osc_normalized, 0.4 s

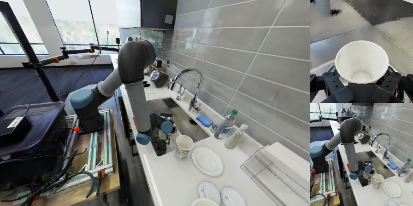R 547 -13 -81, 35 75 -57, 90 -43 -1, 77. Camera 201 -607 565, 31 77 -56, 94 -34 5

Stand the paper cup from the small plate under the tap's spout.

[-0.008, -0.017, -0.022, -0.001, 0.003, 0.005, -0.83]
